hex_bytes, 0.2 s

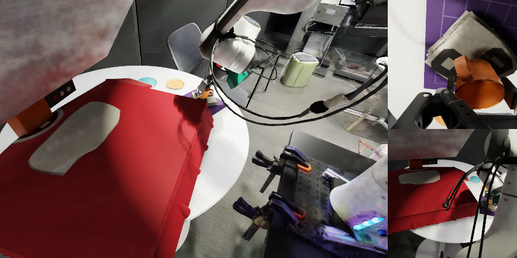R 89 470 752, -32 92 22, -57 0 -82, 58. Camera 526, 7 69 72, 100 -10 0

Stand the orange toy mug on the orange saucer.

7B87FD74D8008008007E8
